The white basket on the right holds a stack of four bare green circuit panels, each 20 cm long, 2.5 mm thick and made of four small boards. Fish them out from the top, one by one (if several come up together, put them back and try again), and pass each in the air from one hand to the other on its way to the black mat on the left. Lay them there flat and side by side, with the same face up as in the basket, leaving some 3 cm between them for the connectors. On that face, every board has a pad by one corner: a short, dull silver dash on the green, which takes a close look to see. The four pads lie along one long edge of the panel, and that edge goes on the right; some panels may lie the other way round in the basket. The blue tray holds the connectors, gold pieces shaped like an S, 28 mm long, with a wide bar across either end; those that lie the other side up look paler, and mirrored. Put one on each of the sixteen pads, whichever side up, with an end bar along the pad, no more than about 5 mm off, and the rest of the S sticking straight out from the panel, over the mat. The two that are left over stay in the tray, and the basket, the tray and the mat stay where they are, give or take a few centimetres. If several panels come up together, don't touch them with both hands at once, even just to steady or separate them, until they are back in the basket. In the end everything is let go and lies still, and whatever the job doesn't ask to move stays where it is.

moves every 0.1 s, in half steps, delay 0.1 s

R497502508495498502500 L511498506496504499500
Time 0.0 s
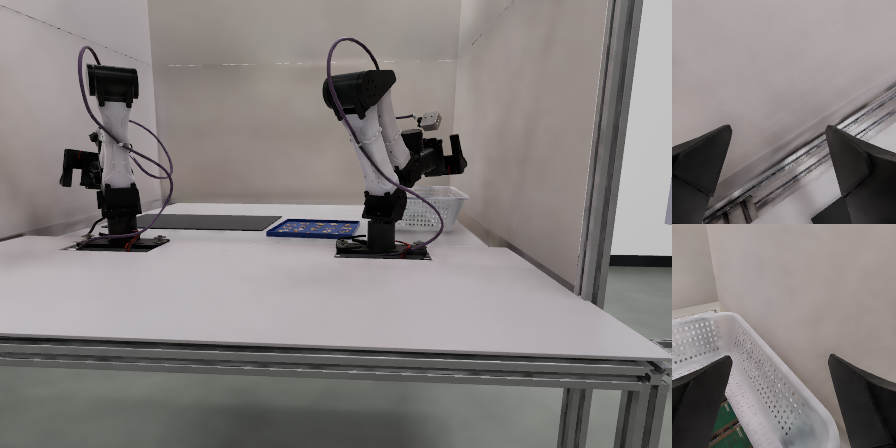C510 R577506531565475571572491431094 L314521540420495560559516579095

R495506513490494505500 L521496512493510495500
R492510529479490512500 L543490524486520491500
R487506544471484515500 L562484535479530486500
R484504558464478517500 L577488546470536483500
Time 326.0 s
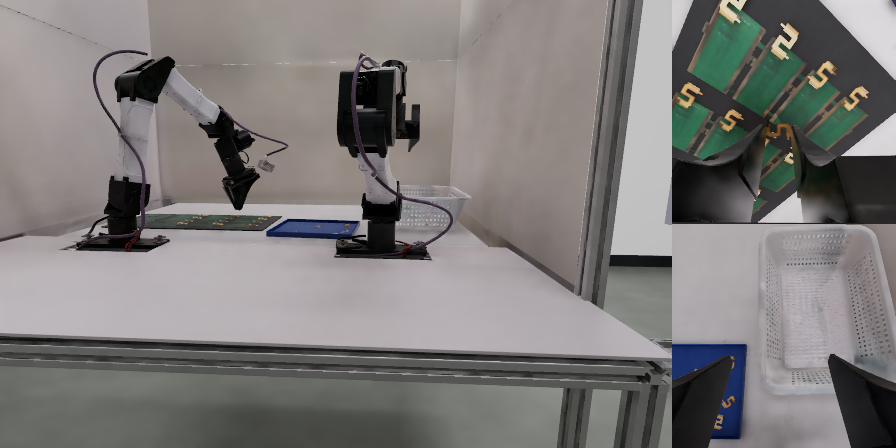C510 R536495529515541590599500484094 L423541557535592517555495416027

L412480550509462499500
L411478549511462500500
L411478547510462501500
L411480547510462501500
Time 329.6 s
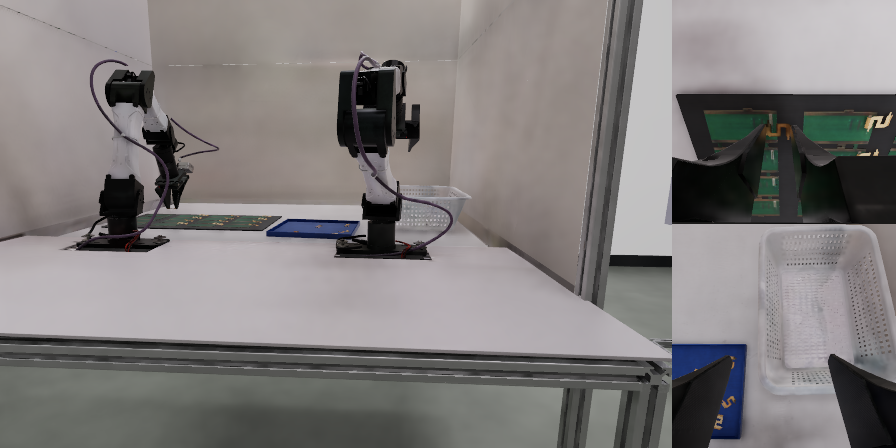C510 R536495529515541590599500484094 L361545588506591541599499489027

L501502496
L501502496
L501502496
L501502496
L501502496
L501502496
L501502496
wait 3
L503504499
L502506501
L500512500
L500518500
L500516500
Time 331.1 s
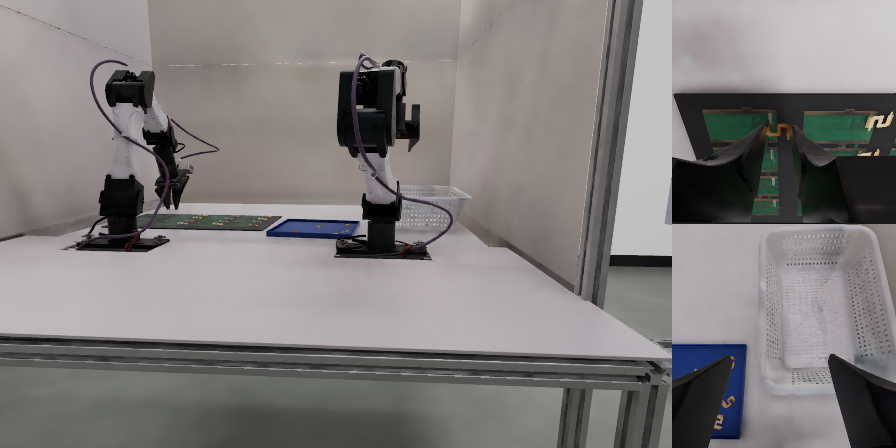C510 R536495529515541590599500484094 L361546587506592539599498489027

L499518502
L500522500
L501522498
L501522496
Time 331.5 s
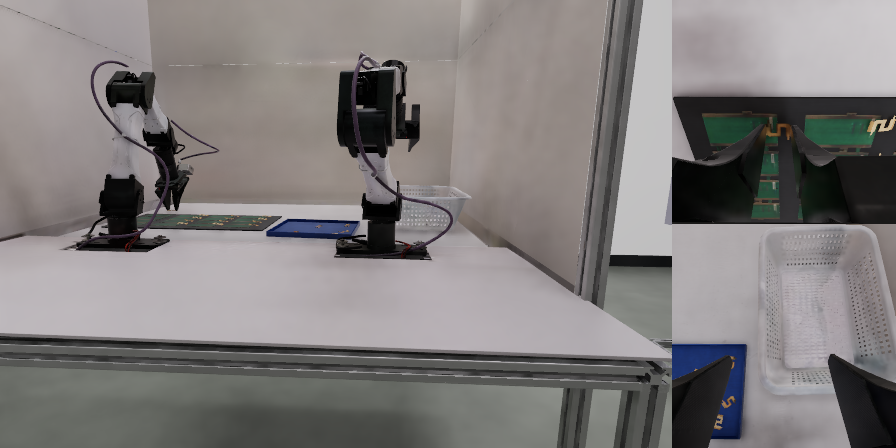C510 R536495529515541590599500484094 L360547588506592540599499489027

L501520496
L501516496
L502516494
L502514494
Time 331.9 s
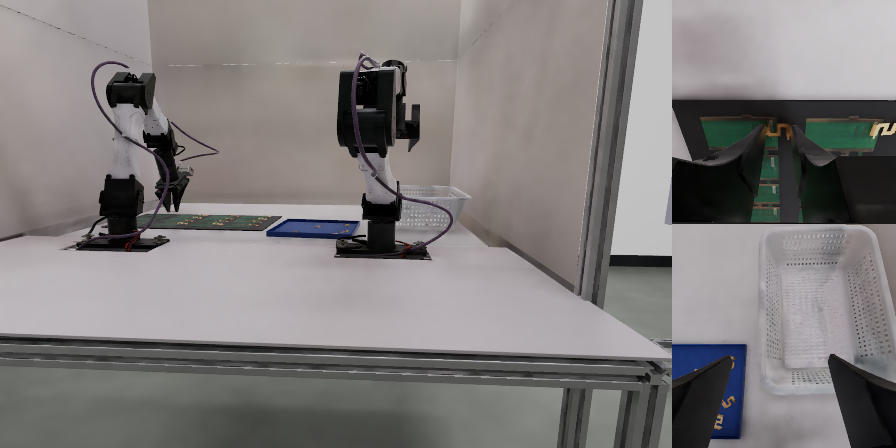C510 R536495529515541590599500484094 L360548588506591540599499489027

L502514494
L502512494
L501506498
hold
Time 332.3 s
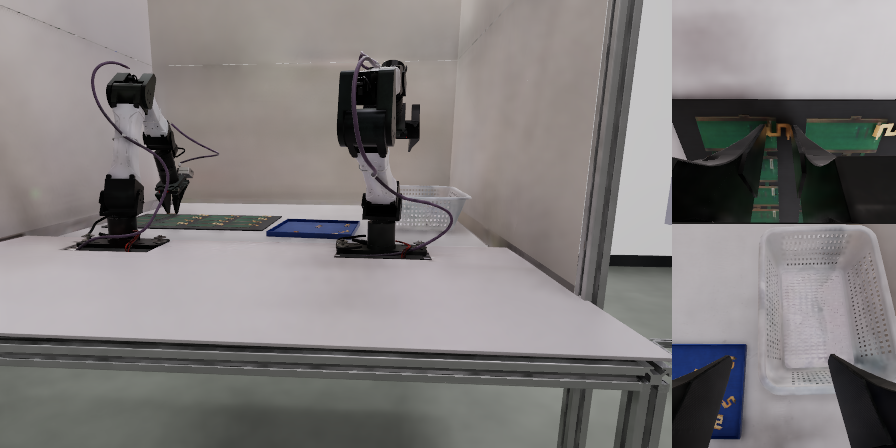C510 R536495529515541590599500484094 L360550587506592540599498490027

hold
hold
hold
hold
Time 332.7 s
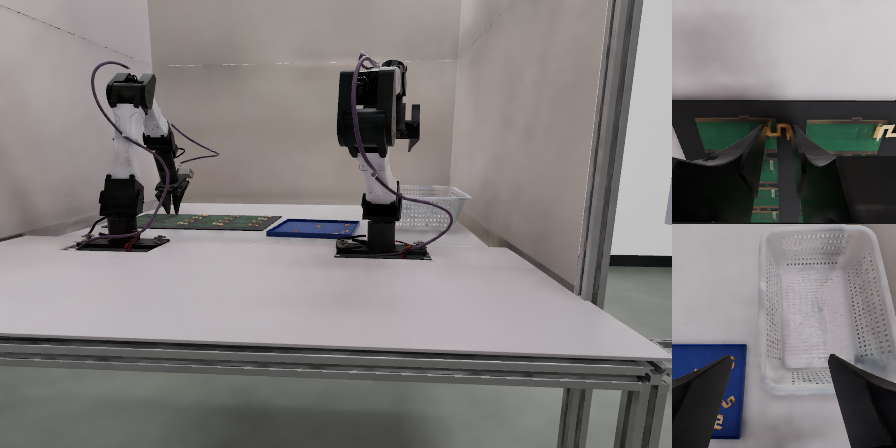C510 R536495529515541590599500484094 L360550588506591540599499489027

L501500498500502500518
L500500500500502500518
L500500500500502500515
hold
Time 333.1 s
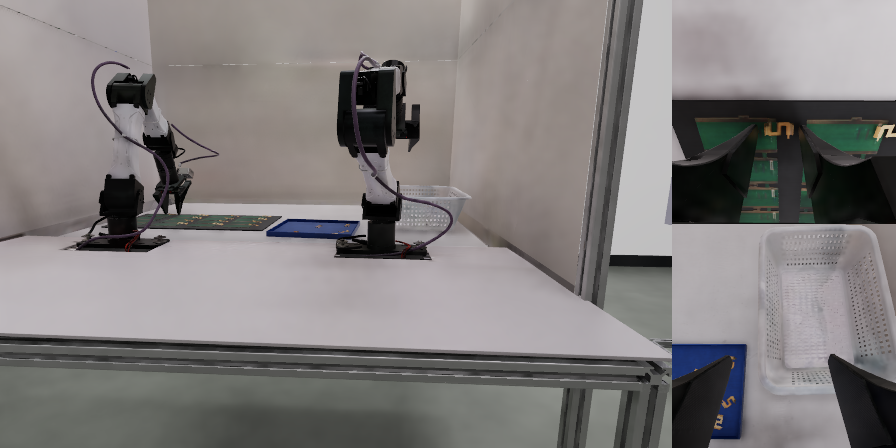C510 R536495529515541590599500484094 L360550588506591540599499490043

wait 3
L503486499
L502472501
L503468499
L501462503
L502450507
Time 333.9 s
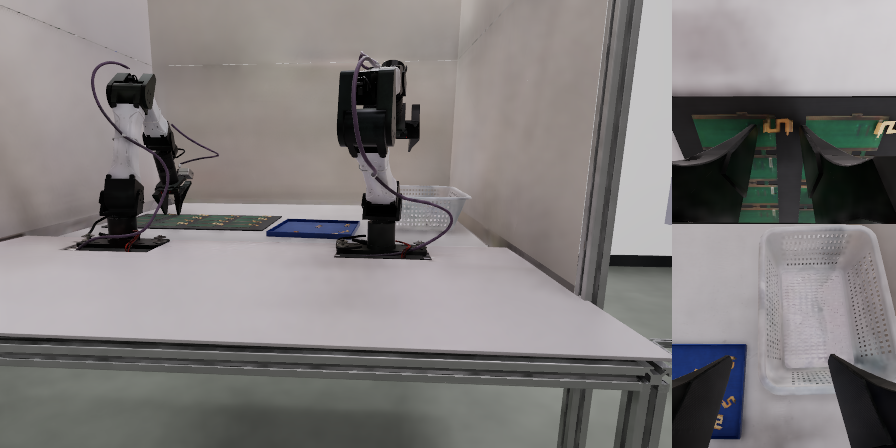C510 R536495529515541590599500484094 L361550586506592538599498489044

L503438510506502500500
L525436500506510500495
L548436489508520501495
L574440482508530501500
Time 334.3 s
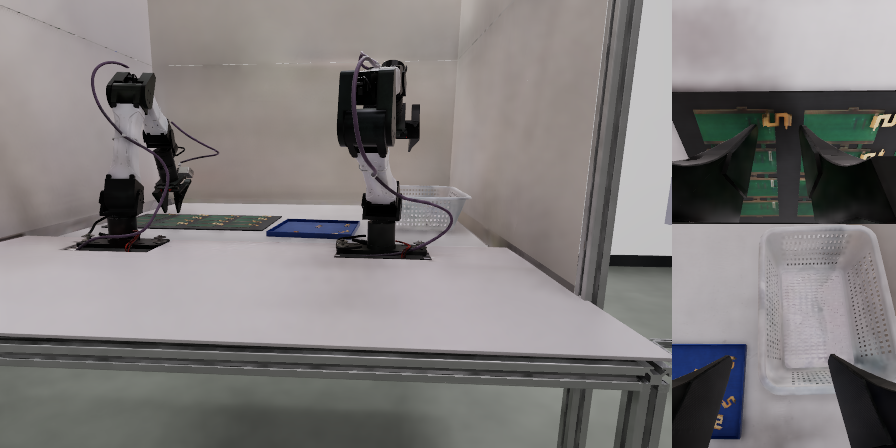C510 R536495529515541590599500484094 L361548586507593536599497488041

L594446474508538501500
L595462466504538499500
L591476458503538499500
L587478457503536499500
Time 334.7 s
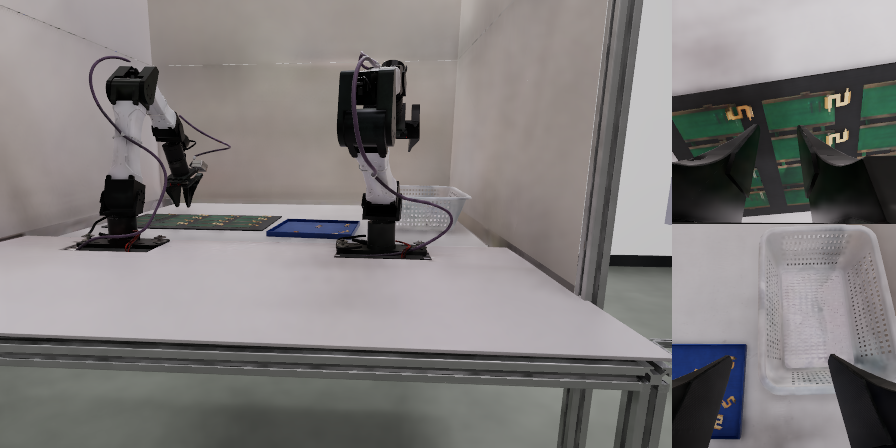C510 R536495529515541590599500484094 L373543583513592537596498472039

L582476461504536499500
L589470466506538500500
L590470466507538498500
L585472464506536500500
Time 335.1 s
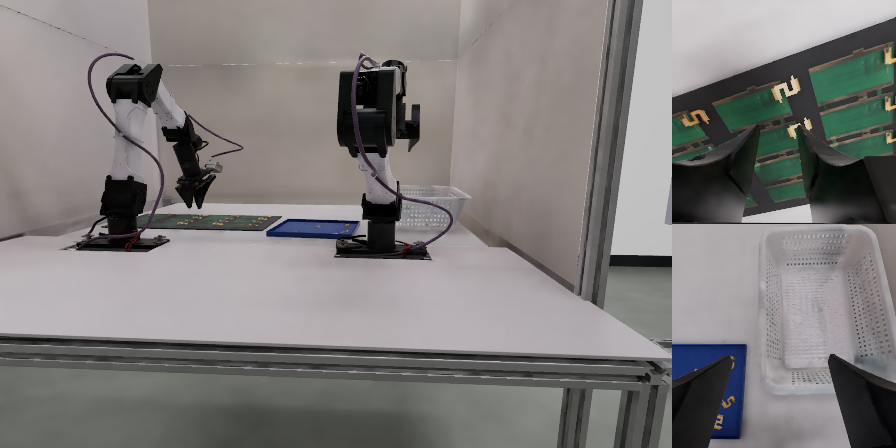C510 R536495529515541590599500484094 L385543577519592534590498456039

L586474460505536498500
L586474460505536498500
L583474464505534498500
L586476460504536499500
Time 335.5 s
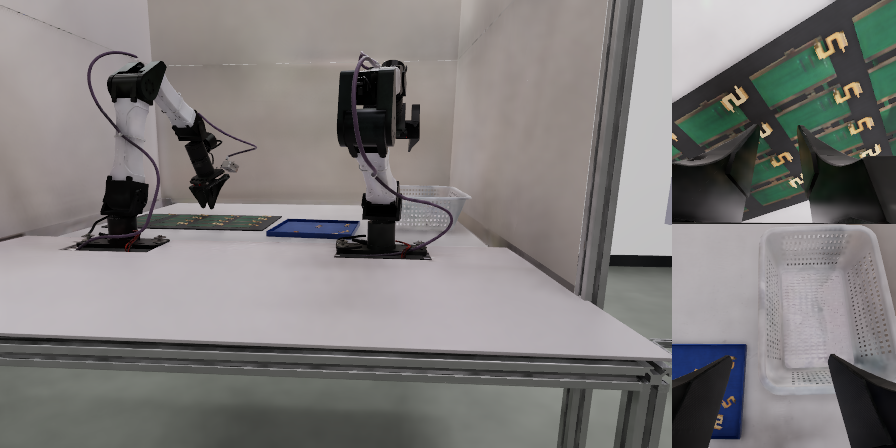C510 R536495529515541590599500484094 L397543572525592530580498441039

L587476457503538499500
L580478458503536499500
L582478455503536499500
L584478455503536497500
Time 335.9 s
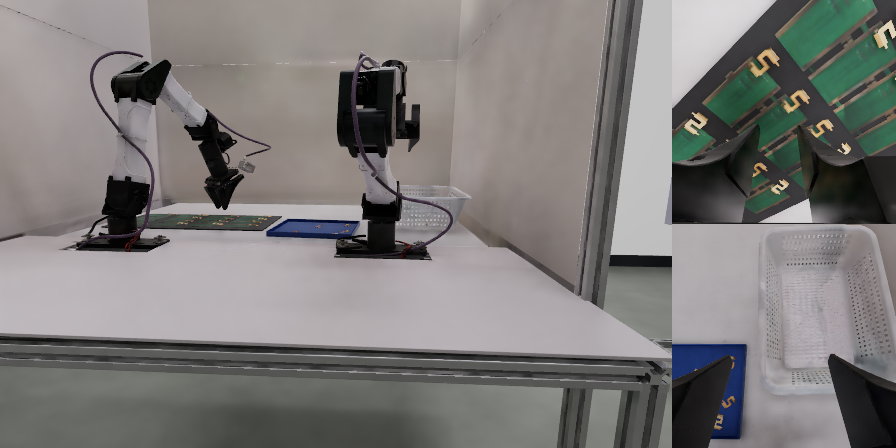C510 R536495529515541590599500484094 L410543567530592525568498427039

L580476458503536497500
L585476458503536497500
L586476460503538497500
L582476465503534497500
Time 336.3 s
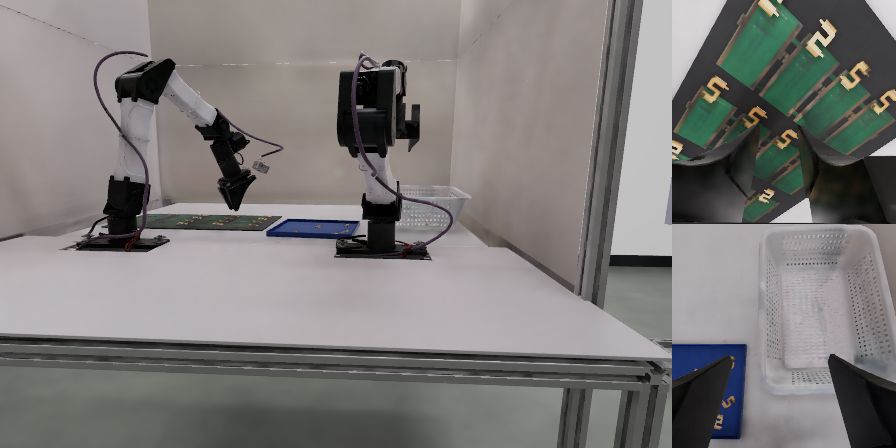C510 R536495529515541590599500484094 L421543561534592520554498416039

L588476467503536497500
L590482466501536498500
L586488467501536498500
L588488461499538497500
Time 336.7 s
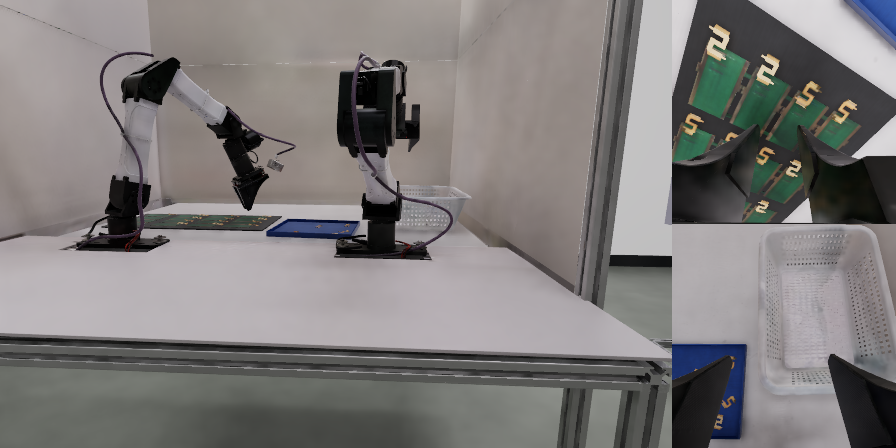C510 R536495529515541590599500484094 L433541556537592515539499408039

L588488461501538498500
L585486464501536498500
L588486461501538498500
L589488459498538499500
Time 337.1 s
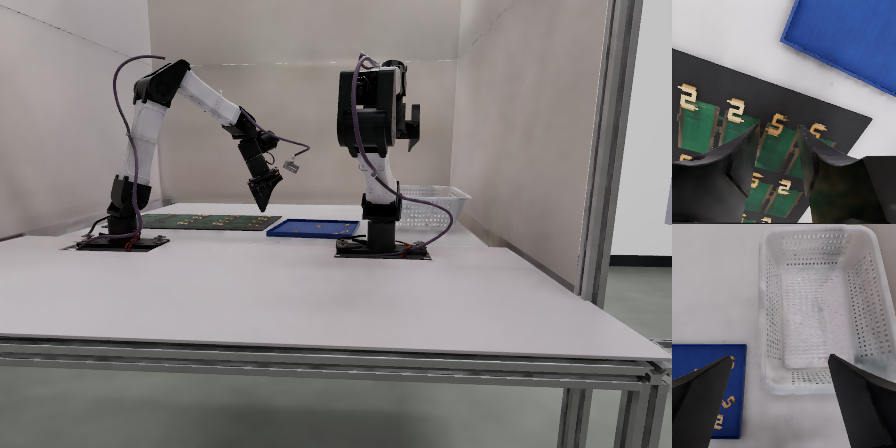C510 R536495529515541590599500484094 L445542551540592508522499402039

L582488461498536499500
L585488458498538499500
L582490453498538499500
L579488456498536499500
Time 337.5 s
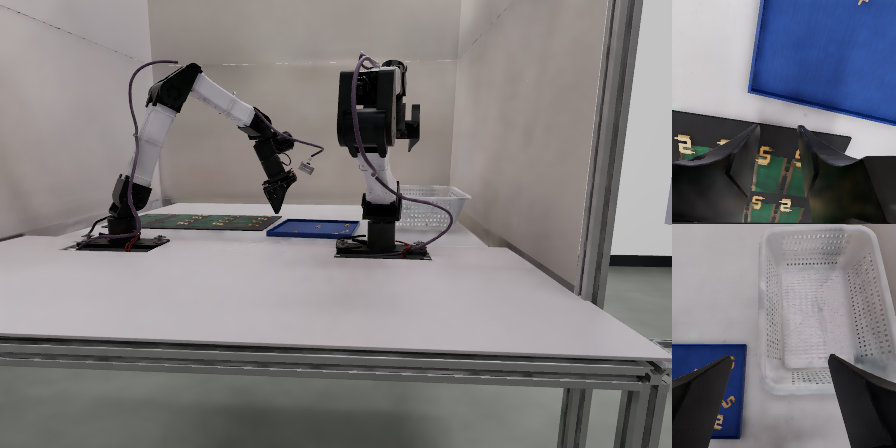C510 R536495529515541590599500484094 L458542547540592500505499400039

L582492453498538499500
L583496451498540499500
L578496453498538499500
L572498453498534499500
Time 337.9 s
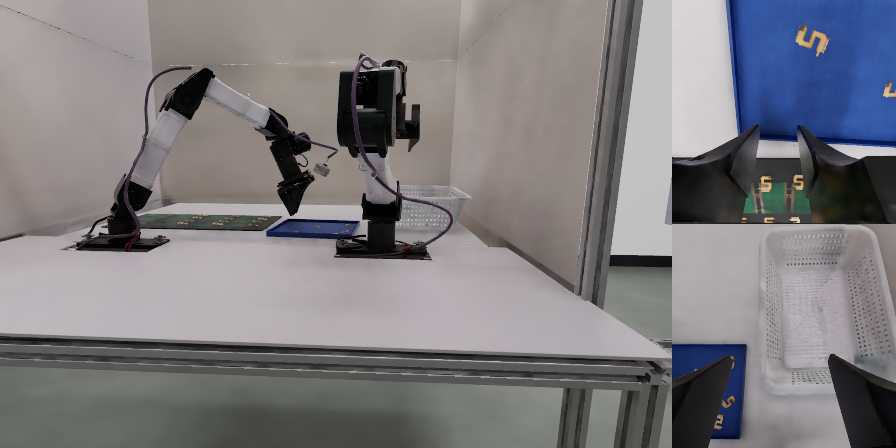C510 R536495529515541590599500484094 L470543542540591494487499401039

L560498457497530501500
L551496463498526499500
L543496469498524499500
L534496470497520501500
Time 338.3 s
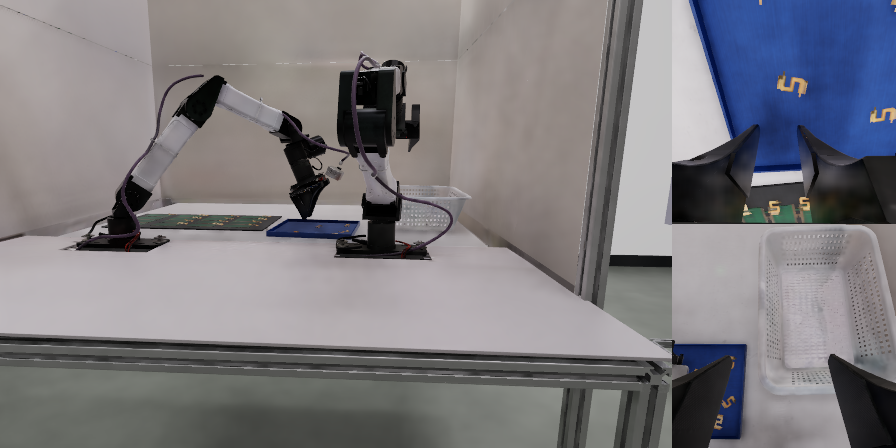C510 R536495529515541590599500484094 L479545538539591488474499404039

L526492473497516501500
L524492474498514499500
L522490474496512499500
L523490476496512499500
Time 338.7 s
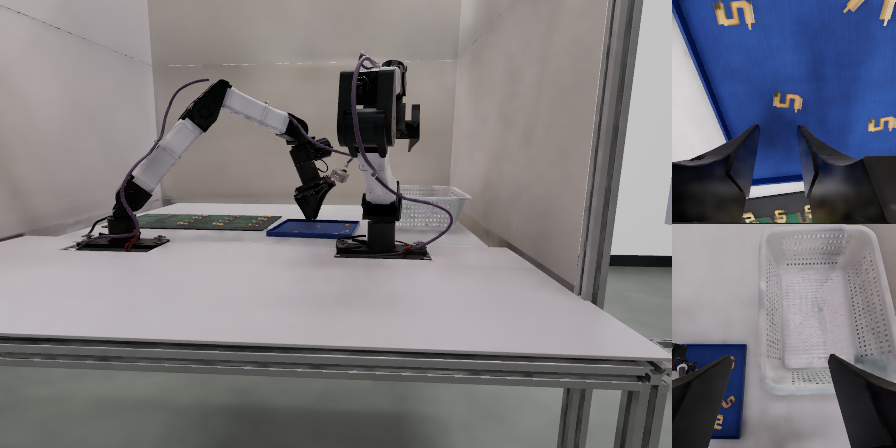C510 R536495529515541590599500484094 L482546536537592486468499405039

L528490476496512499500
L526492475498514499500
L519492475498512499500
L512490477498508499500
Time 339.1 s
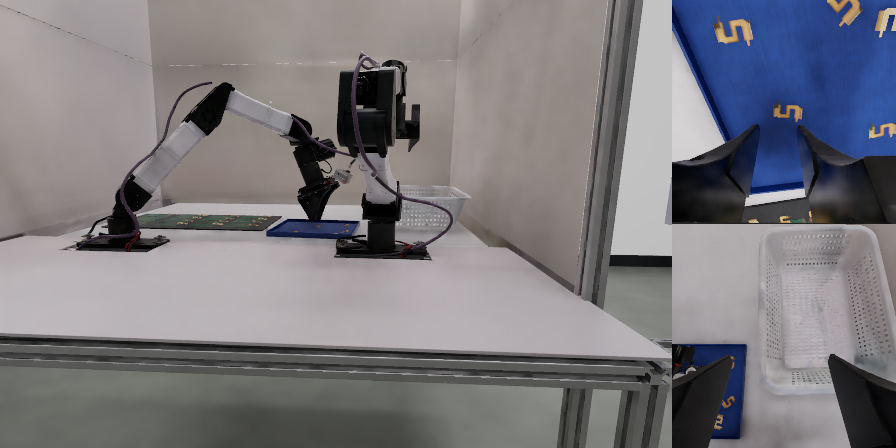C510 R536495529515541590599500484094 L485547535537592484464499407039

L509488480496506499500
L508486484
L508486484
L508486484
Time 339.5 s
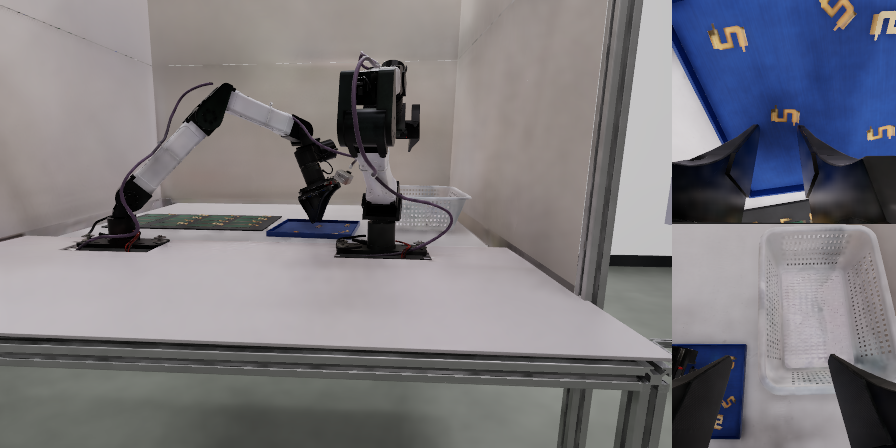C510 R536495529515541590599500484094 L486547535537592484463498407039

L507488486
L507492487
L503496492
hold
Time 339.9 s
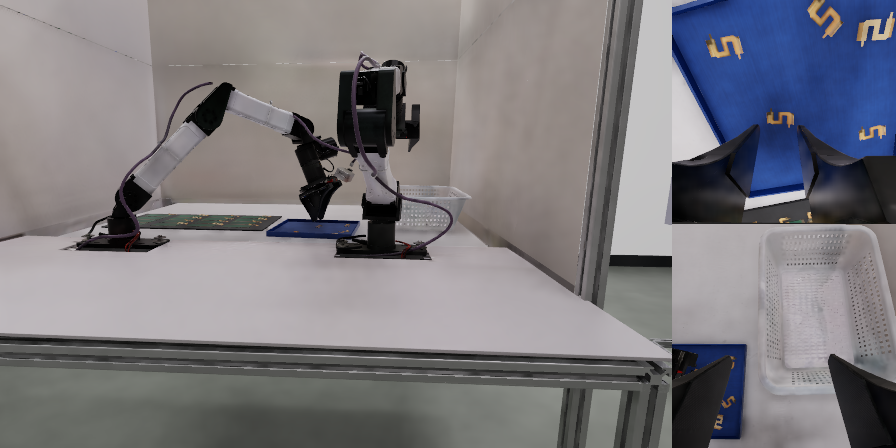C510 R536495529515541590599500484094 L487546533537591482461498408039

hold
L499502504
L499502504
L499502504
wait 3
L499504502
L499506502
L500514500
L502518501
L500520500
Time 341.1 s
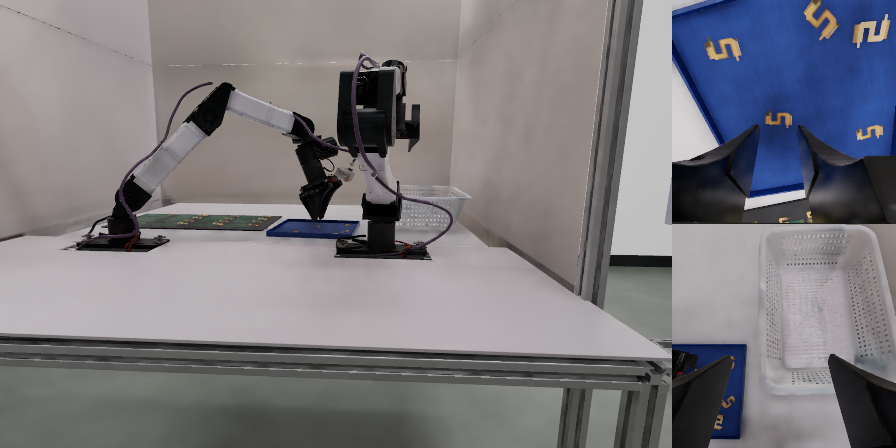C510 R536495529515541590599500484094 L487545532537591482461497408039

L498526499
L497530497
L497530497
L495528496
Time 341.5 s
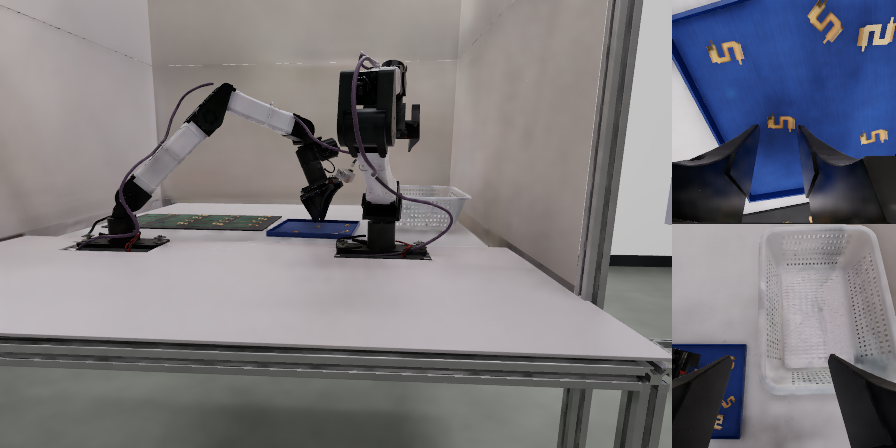C510 R536495529515541590599500484094 L488547533538591482461498408039

L494526498
L494520498
L494518498
L494516498
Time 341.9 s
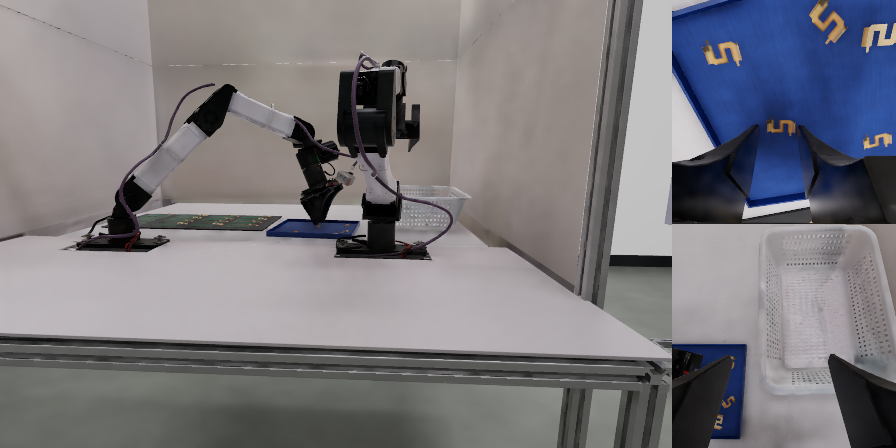C510 R536495529515541590599500484094 L488548533538591482461498408039

L494516498
L492516497
L492516497
L492514497
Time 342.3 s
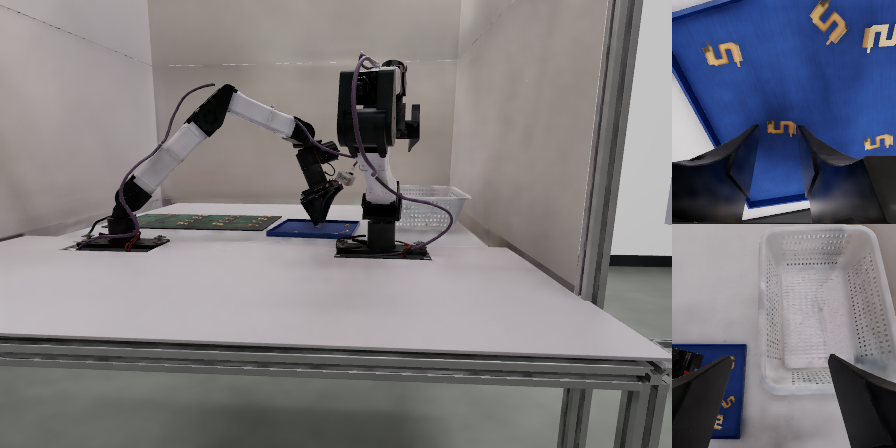C510 R536495529515541590599500484094 L488549533538591482461498408039

L496508499
hold
hold
hold
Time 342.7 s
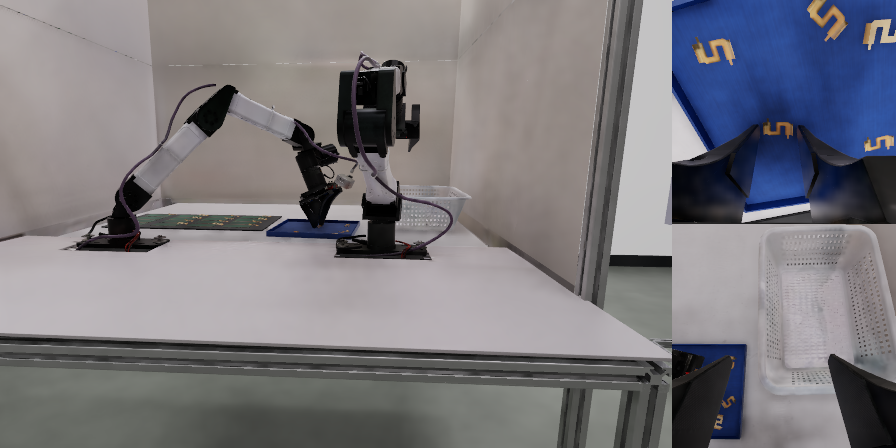C510 R536495529515541590599500484094 L487550532537591481461497408039

L502500501502500501494
L502500501502500501494
L500500500502500501488
L498500499501500503488
L498500499501500503488
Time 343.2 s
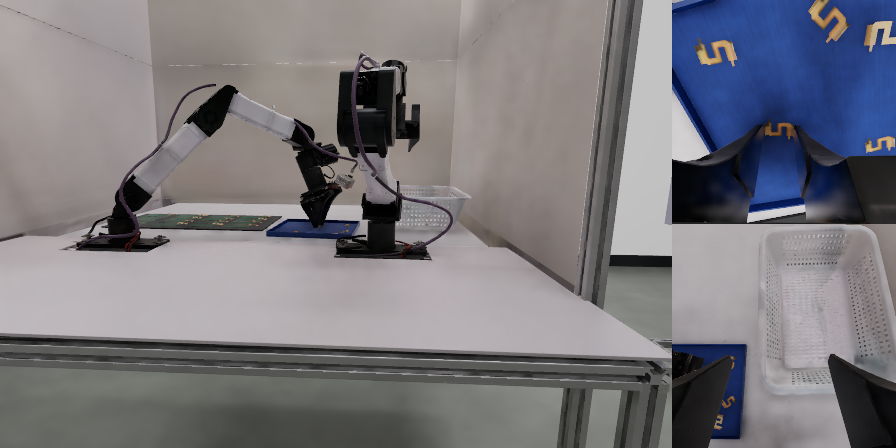C510 R536495529515541590599500484094 L487550532537591482461498408030

L498500499501500503488
L498500499501500503494
L498500499499500502494
L498484499499500502494
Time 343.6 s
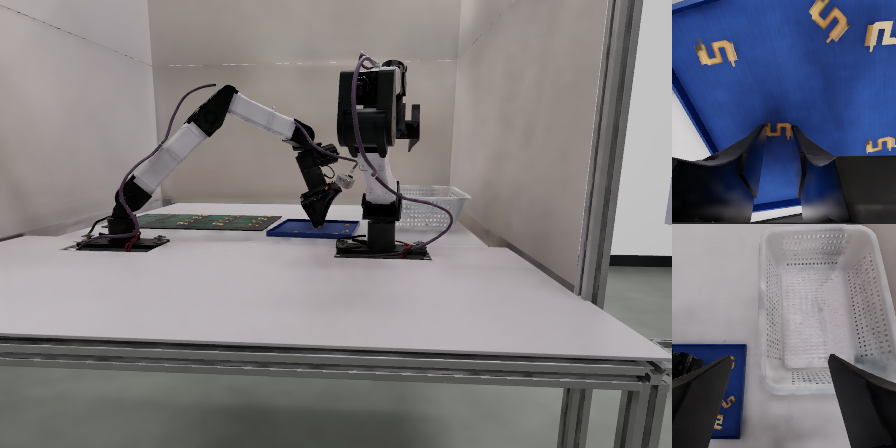C510 R536495529515541590599500484094 L487550532537591482461498408027

L498472499499500502504
L500466500
L502464501
L504458501
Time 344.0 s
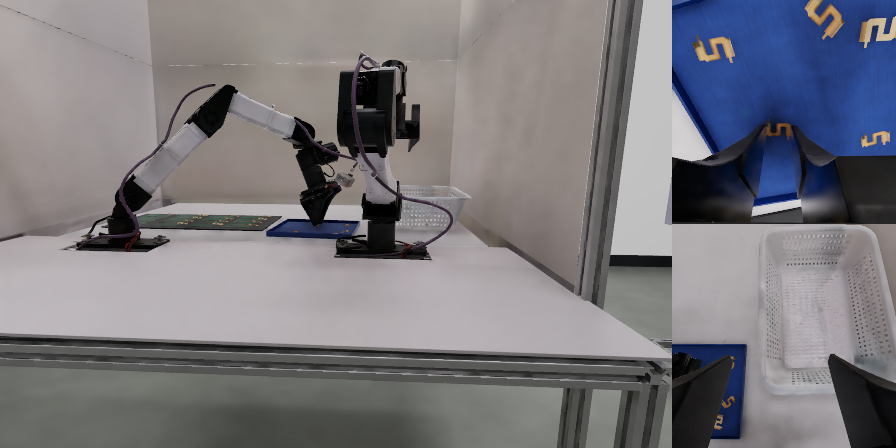C510 R536495529515541590599500484094 L487549532536591481461496408027

L504452501
L493446508503494497500
L481446512503488497500
L450456521503478497500
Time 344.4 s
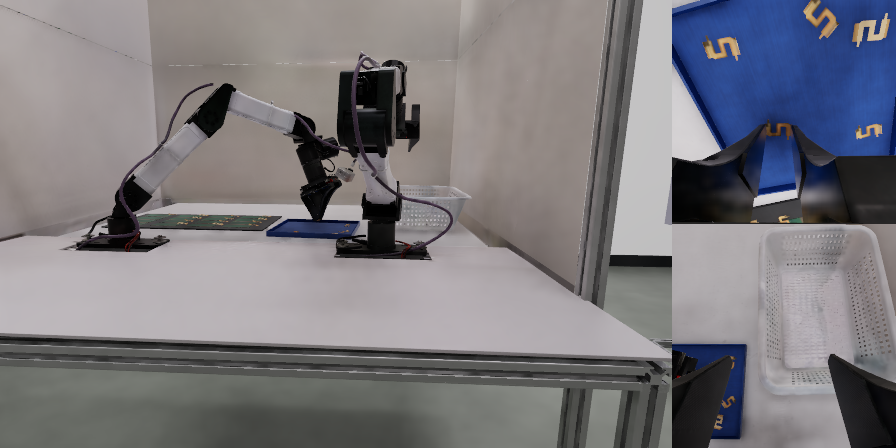C510 R536495529515541590599500484094 L487545532535592481461496408027

L426454529501466496500
L429446534505466491500
L437438552509460486500
L440444555510458484500
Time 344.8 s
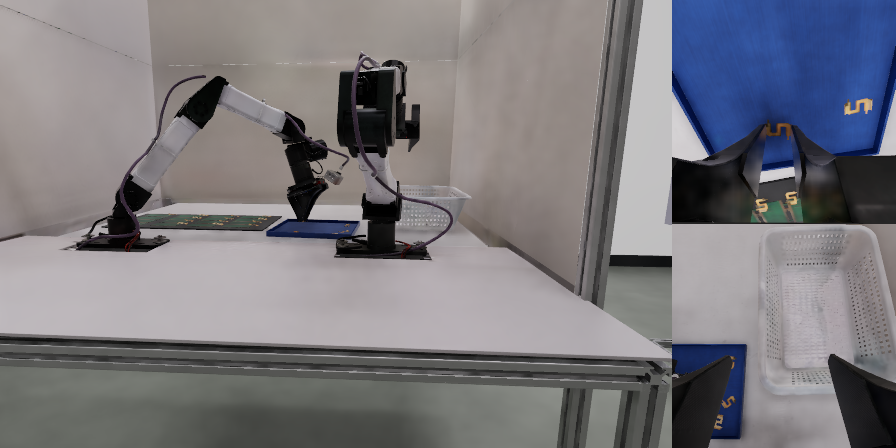C510 R536495529515541590599500484094 L475546532532593483471492405027

L441456547509460486500
L433460546508458488500
L431458550509456486500
L437458548509460486500
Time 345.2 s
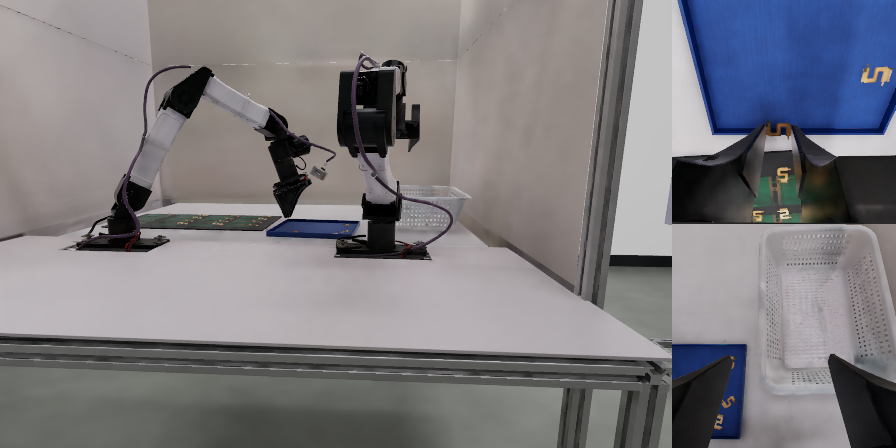C510 R536495529515541590599500484094 L463544537534593490489494401027

L434458549509458486500
L431460550511458487500
L433466544510460489500
L429466545510458491500
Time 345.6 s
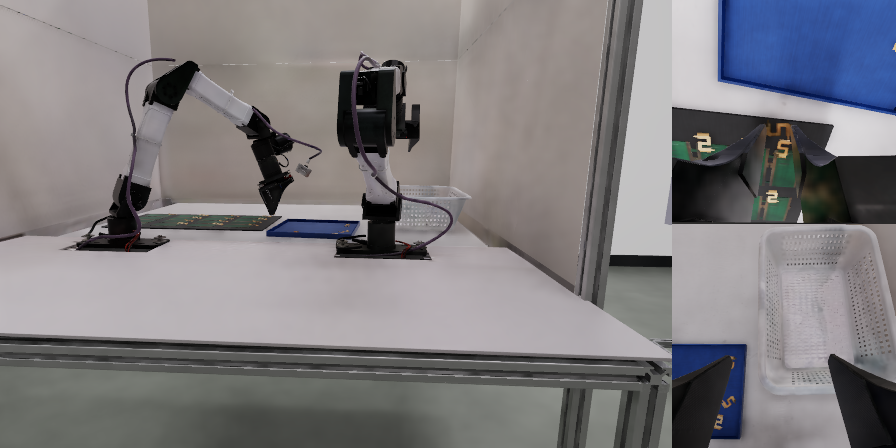C510 R536495529515541590599500484094 L451543541536593497507495400027

L428466549510458489500
L429468545510460491500
L423470545510458491500
L423470545510458491500
